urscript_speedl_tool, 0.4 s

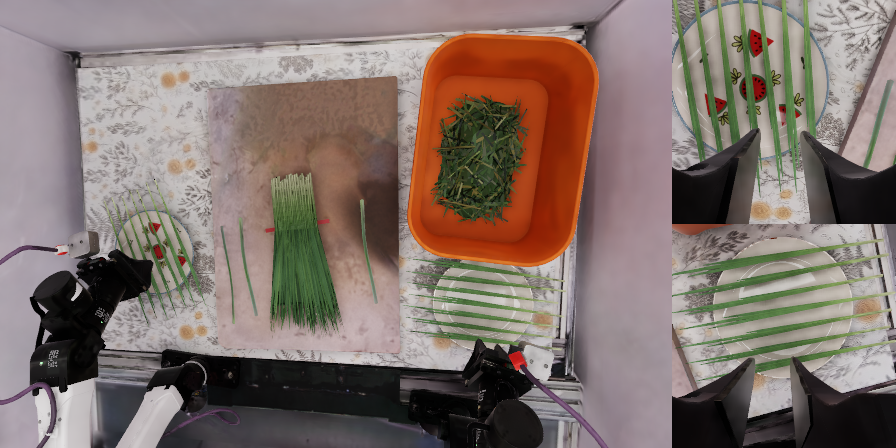R 173 709 -273, 17 75 64, 96 3 -29, 31. L -527 737 -149, -16 82 55, 96 -1 30, 31. Camera 872, -15 99 -8, 99 15 0

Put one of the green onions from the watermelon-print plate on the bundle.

speedl(in_tool([-0.052, 0.026, 0.038, -0.55, -0.19, 1.01]), a=5) # right
rq_move(167) # right
speedl(in_tool([-0.040, 0.069, 0.120, 0.01, -0.35, -0.06]), a=5) # left
rq_move(191) # left
